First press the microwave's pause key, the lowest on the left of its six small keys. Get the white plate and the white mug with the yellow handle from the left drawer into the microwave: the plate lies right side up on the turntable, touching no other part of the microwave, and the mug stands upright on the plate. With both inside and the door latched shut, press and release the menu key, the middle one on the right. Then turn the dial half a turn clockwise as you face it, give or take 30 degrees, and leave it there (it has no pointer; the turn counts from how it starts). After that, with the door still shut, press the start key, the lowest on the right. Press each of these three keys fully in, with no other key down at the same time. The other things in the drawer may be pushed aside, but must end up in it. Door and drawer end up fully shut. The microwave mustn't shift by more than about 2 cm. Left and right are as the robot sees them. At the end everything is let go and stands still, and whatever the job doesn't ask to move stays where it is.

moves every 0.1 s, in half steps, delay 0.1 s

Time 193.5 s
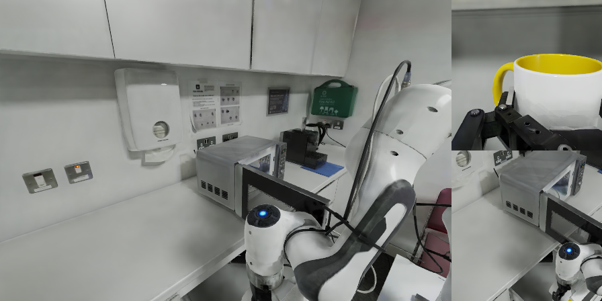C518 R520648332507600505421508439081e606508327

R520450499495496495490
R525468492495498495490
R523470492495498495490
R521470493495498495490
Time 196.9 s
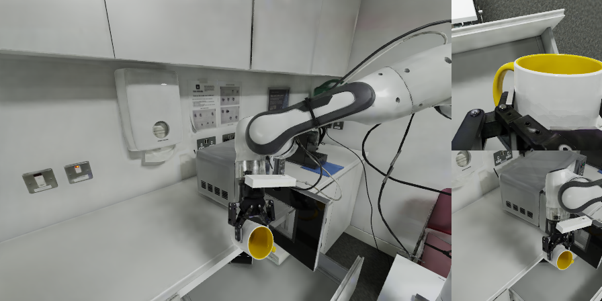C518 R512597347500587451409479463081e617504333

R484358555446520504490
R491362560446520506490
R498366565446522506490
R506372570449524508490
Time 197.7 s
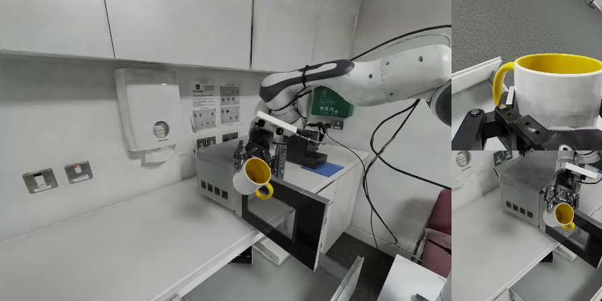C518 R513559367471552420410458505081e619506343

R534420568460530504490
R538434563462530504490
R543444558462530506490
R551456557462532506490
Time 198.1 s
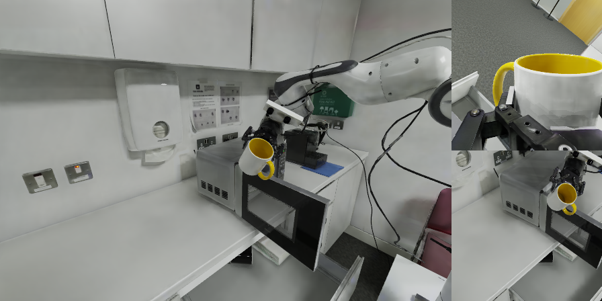C518 R517549381455536418415455527081e623505346

R557462556464534505490
R563472555465538507490
R565480553465540507490
R564492551467542507490
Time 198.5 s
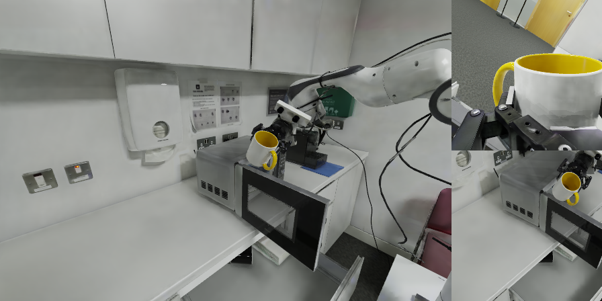C518 R524545393439522424424455548081e627505346

R560502552468544505490
R554514552470544504490
R550522551470546504490
R546530550472546504490
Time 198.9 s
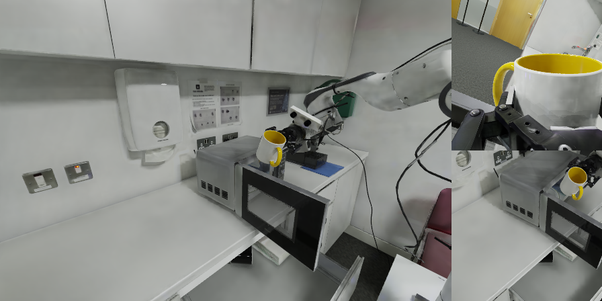C518 R534548404423510437439460568081e632503344

R546536548475546506490
R543542546475544506490
R541546544477544506490
R539550543477544506490
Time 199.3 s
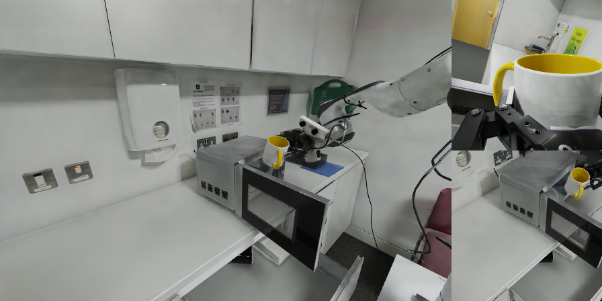C518 R541556415409502458460468586081e636502342

R535552541479544505490
R532554540479544505490
R530556540481544505490
R528558538481544505490
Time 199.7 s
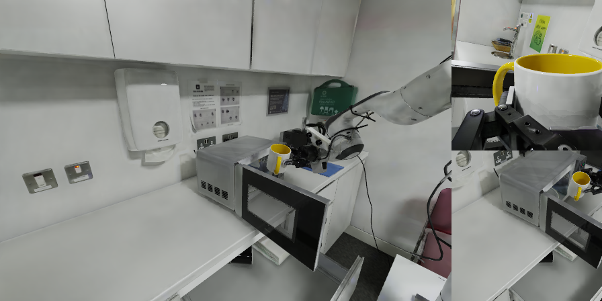C518 R546567424402498481482476595081e637502341

R526560539481544505490
R522560537481544505490
R520562537481544505490
R514566538481542505490
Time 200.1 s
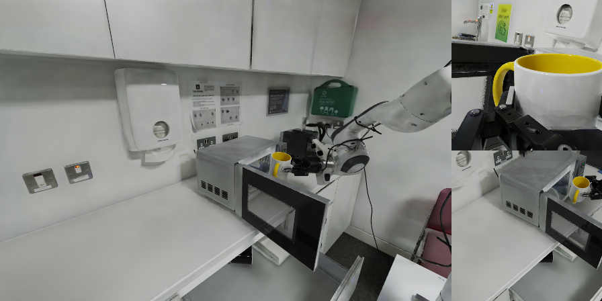C518 R550577431400496502502483599081e637502341

R508570539481542505490
R492572542480540503490
R481572547482540503490
R461562550484534502490
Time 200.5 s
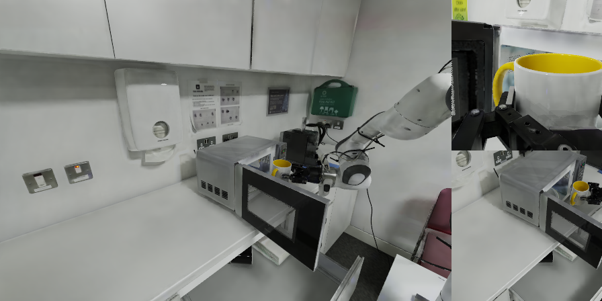C518 R553588439403496526526492596081e635502343

R445550553488530502490
R425534556492520503490
R412518562494514503490
R403510565496510503490
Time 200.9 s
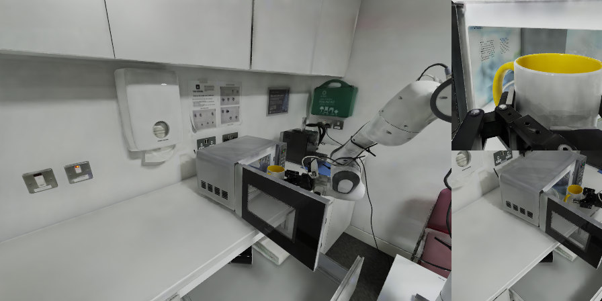C518 R548596445409497542542498591081e630504347

R399506568498508500490
R397504566500508500490
R396502564500506500490
R397502566500506502490e453540552
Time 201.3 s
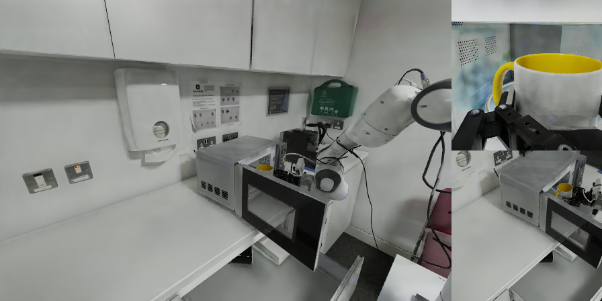C518 R536598453412498547547499588081e623508353

R395504568e453542554
R400504572500506502490
R404506575500506502490
R412506572500506502490
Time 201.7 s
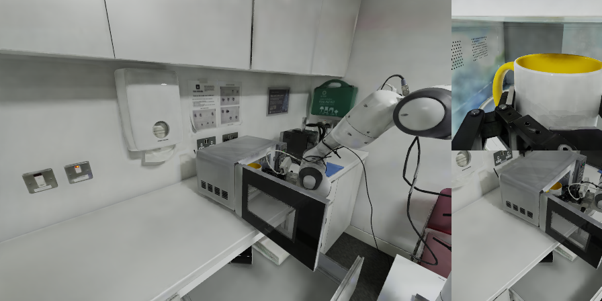C518 R523599461413498549549499587081e617513358

R419506565
R427506555500504502490
R436504546
R447502534
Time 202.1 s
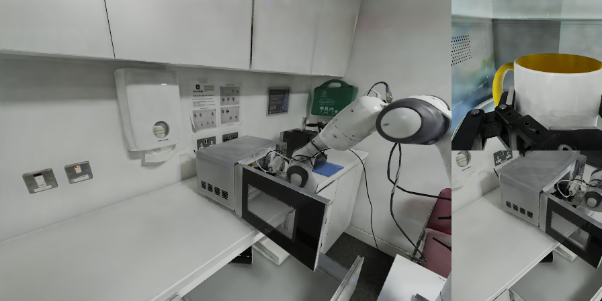C518 R515600469414498552552499586081e612518363

R455504525
R463506520
R466510517
R470506513e495518521
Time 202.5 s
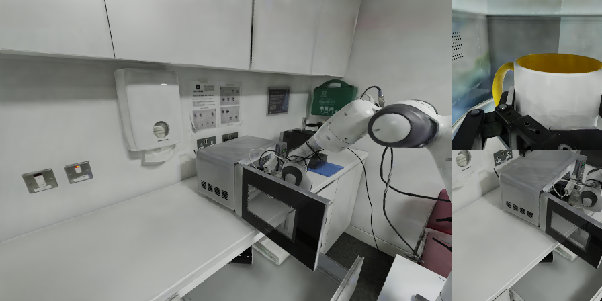C518 R512602472415498552552499585081e610521366

R473508510e497518521
R475508508
R479508511
R483506511
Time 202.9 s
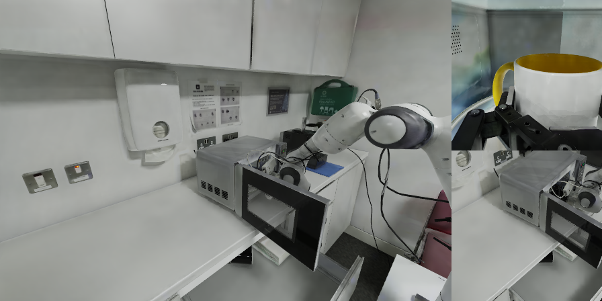C518 R510604473415498552552499585081e609523368

R483506509
R485504506
R485504506
R485504506
R485504506
R486504504
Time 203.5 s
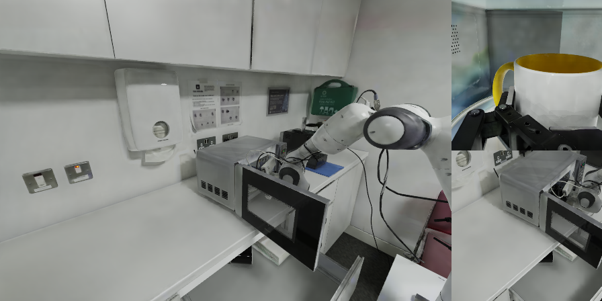C518 R509604473415497552552499585081e609523368

R488506504
R492506501
R496506499
R500506498
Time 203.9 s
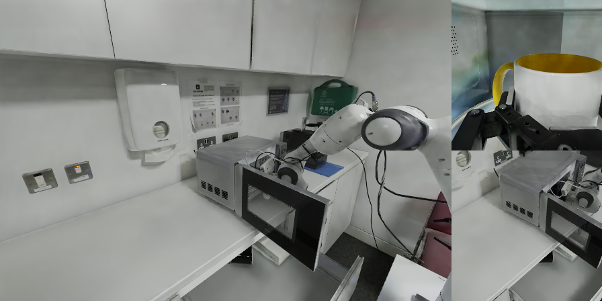C518 R508604474415496552552500585081e609524369

R502506498
R502506498
R502506498
R502506498
R502506498
R502506498
R502506498
R502506498
R502502498500500498514
R500500500500500498507
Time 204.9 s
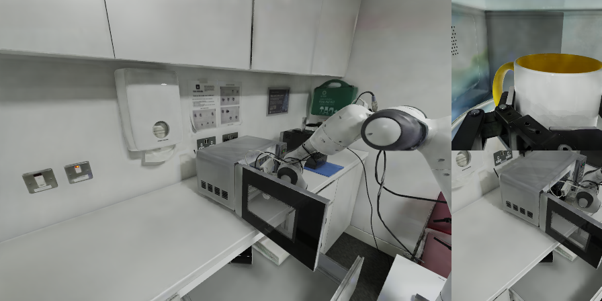C518 R508604474415496552552500585081e609524369

R513498492500500498507
R526494484
R550482468
R572472455
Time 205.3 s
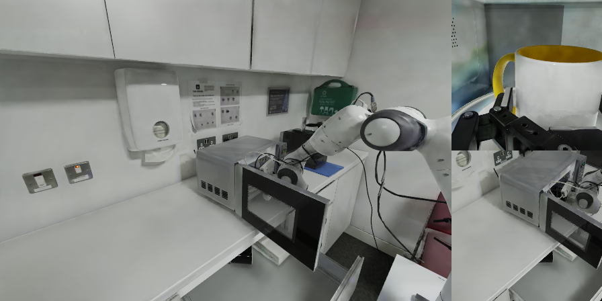C518 R508607474415499553553500585088e609524369

R583460445503496504500
R593448435503494506500
R598442429503492506500
R600442424503492506500
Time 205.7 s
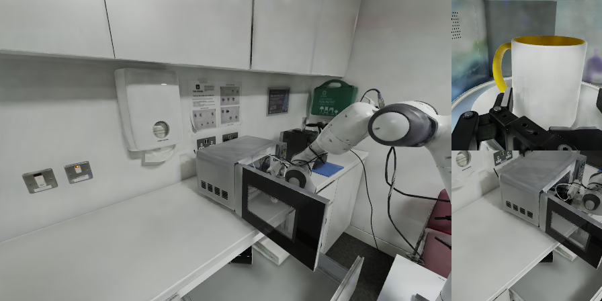C518 R518608470415500553553499585088e613520367

R601444420503490506500
R601446416501488506500
R599448416501488506500
R599456416499484504490
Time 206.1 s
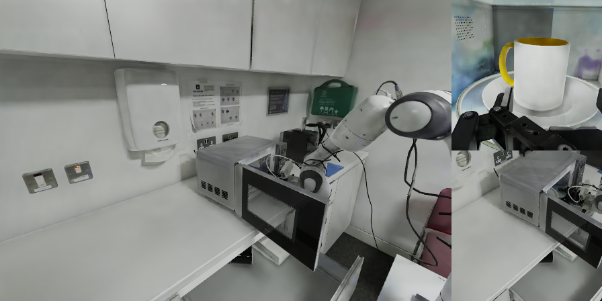C518 R532605462414501551551497586088e620513361

R596462415498480502490
R594468415498478500493
R592476415498476498490
R590484416495476497490
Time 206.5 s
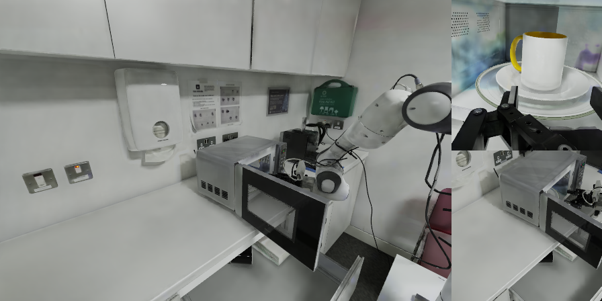C518 R543606455410504544544495590078e626509357

R586488416495476497490
R584490416495476497487
R582492417493478497490
R581494417493478495493
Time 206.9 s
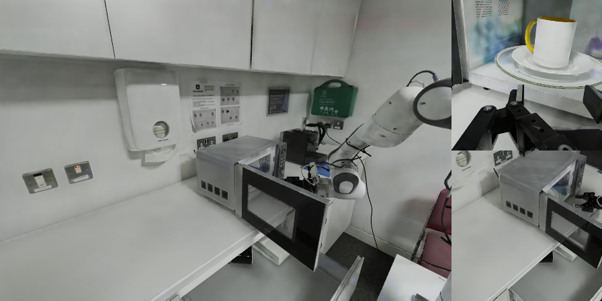C518 R555610446407512535534492594062e631507354

R579494417493480495492
R579494417493480497492
R577494418491482497493
R577496418491482497492
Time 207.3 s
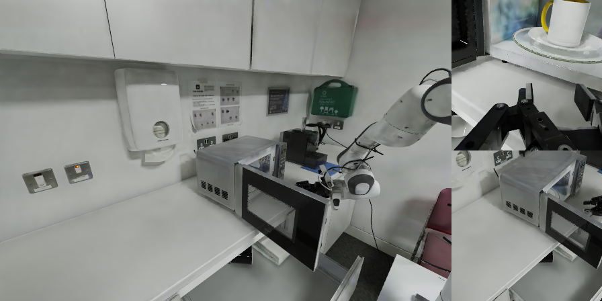C518 R569616437405520525524491597049e635505351

R577498418491482497492
R573498418491482497494
R573498418491482497491
R570498417493482497491
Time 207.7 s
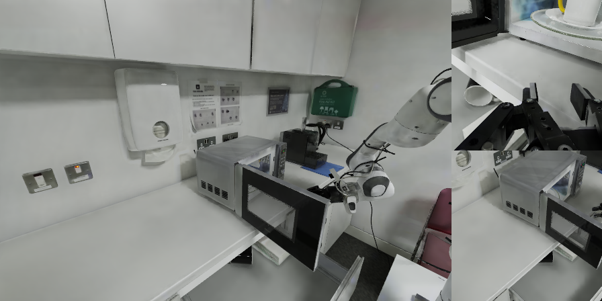C518 R581621429406528518516492598039e639504350

R568498417493482497494
R568500417494482499492
R568500417494484499492
R569502419496484499492
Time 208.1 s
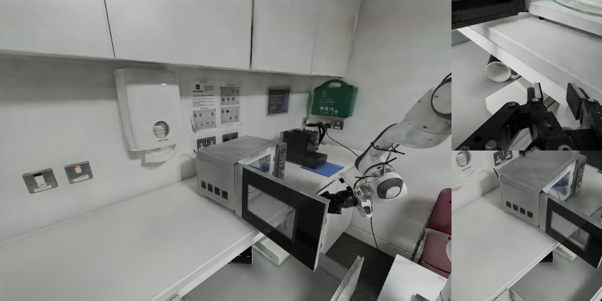C518 R592626421407534510508493599024e642504349

R566504417496482499492
R564504417496482499492
R563506420496482499492
R563508420496482499491
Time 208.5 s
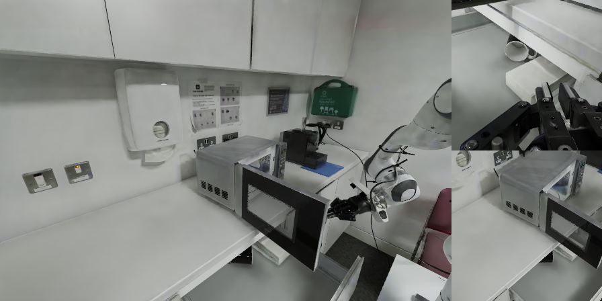C518 R602631414408540503501494600015e644504349

R562510418496482499491
R560514418494482499494
R560516418494482499494
R560518418494482499494
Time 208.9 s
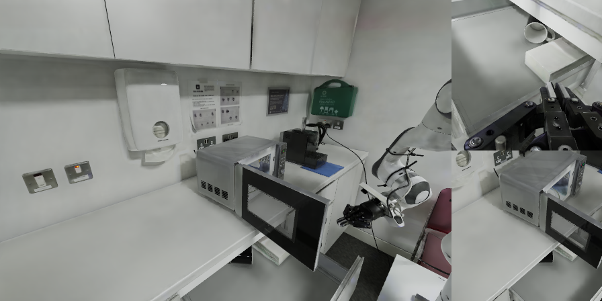C518 R613636405411546496492494600006e647504350

R558518418494482501494
R556520417494482501500
R556522417494480501500
R554522417492480501500
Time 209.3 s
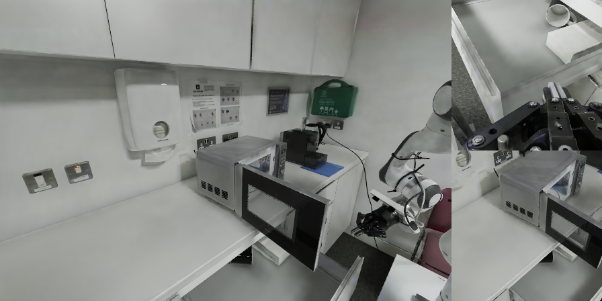C518 R623642396414550488484495599000e649505352

R552524417492482501500
R552526417492482503500
R553528419492482503500
R534532420492484503500
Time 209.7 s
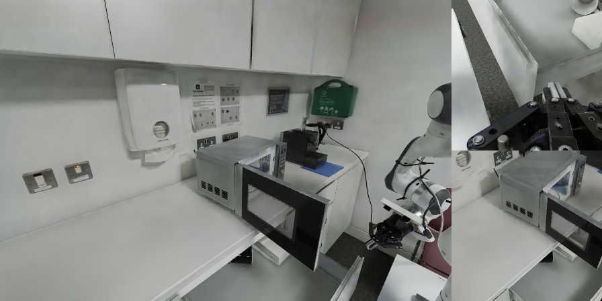C518 R633649385418553479474497596000e651508357

R516536421493486505500e514522538
R480534432493490505500
R457528442495492505500
R442520450495496505500
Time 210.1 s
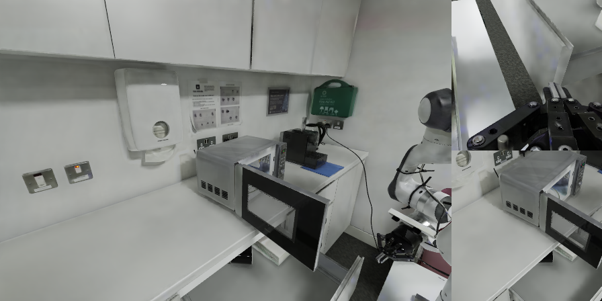C518 R635655377419552474469499595000e652511363

R438512463
R445506470
R454502475
R460500478
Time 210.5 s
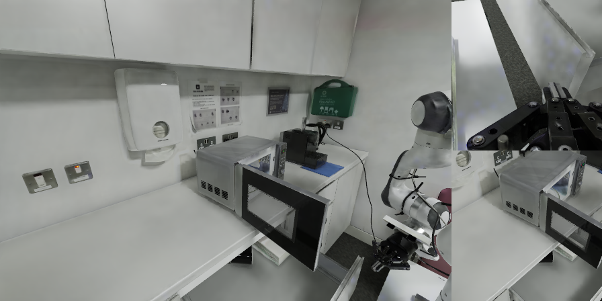C518 R628659373419551471466500594000e650513366

R464498479
R467496481
R469496480
R469496480
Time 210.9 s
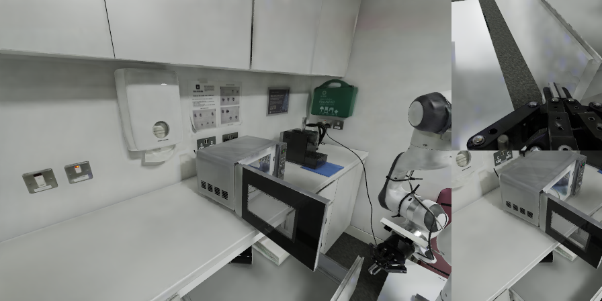C518 R625660372419551471467499594000e649513367

R469496480
R473494482
R479492483
R484490486
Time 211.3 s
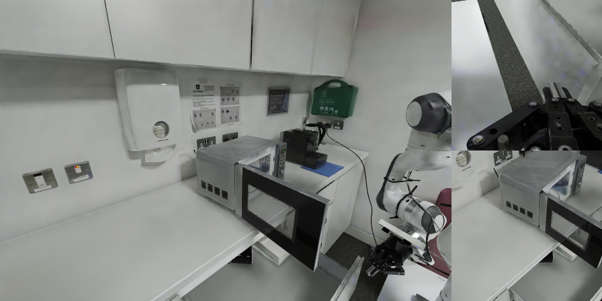C518 R622661371419551471466500594000e648513367

R486488488
R486488488
R486488488
R486488490
R489488494
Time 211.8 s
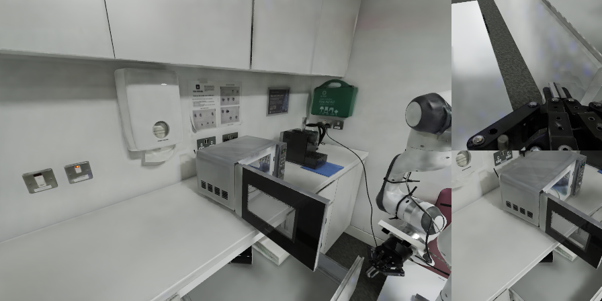C518 R622661370418550471467500594000e648513367

R494488499
R498488502
R501490504
R501492504
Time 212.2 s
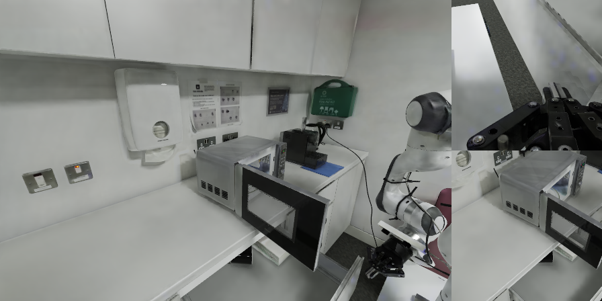C518 R620661369418550472467500594000e648513367

R500496502
hold
hold
hold
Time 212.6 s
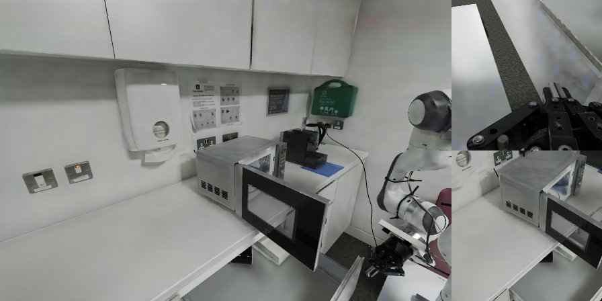C518 R621660369418550473468499595000e648512365

hold
R493502507
R484502515
R477502524
R473504532
R469504539
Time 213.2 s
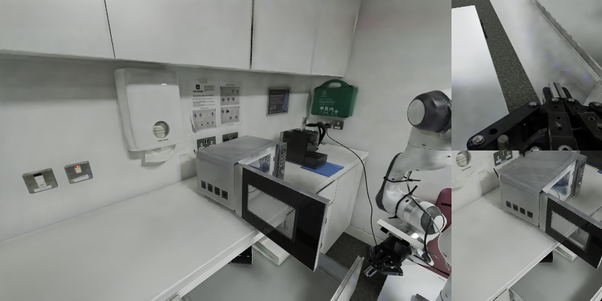C518 R619660370418550472468500595000e647512366

R470504541
R456504559500502500500
R443506577500504500500
R445506575
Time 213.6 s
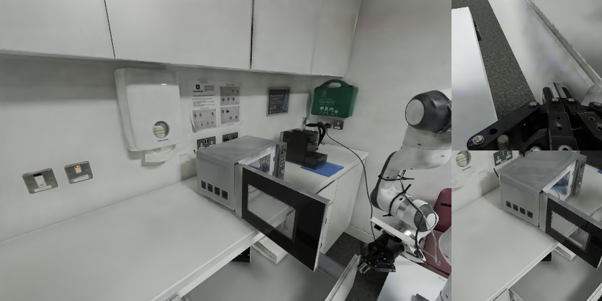C518 R615660374418550472468500595000e645512366

R438506584500510500500
R434508587500516498500
R435510589500520498500
R433512591501522496500
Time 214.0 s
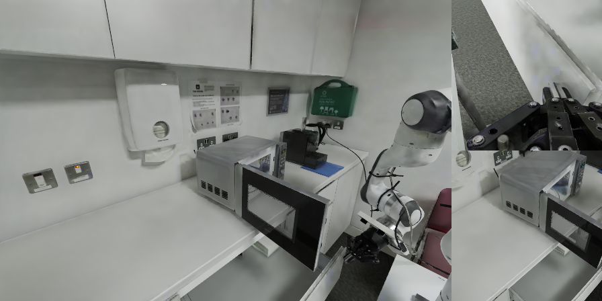C518 R606659385416550478475500597000e641512366

R431514593501524496500
R433514593501524496500
R431514593501524494500
R431514595499524494500
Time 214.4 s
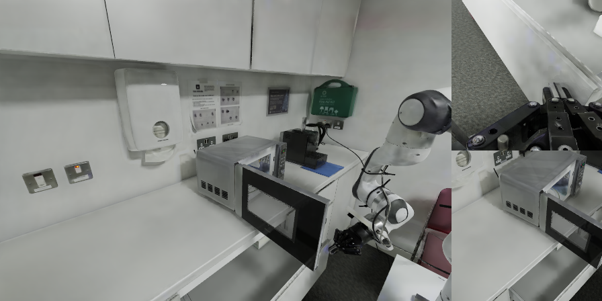C518 R598659394415551487485500599000e639512366

R433514593499522494500
R431514595499522494500
R429516596501524496500
R431516595501524496500
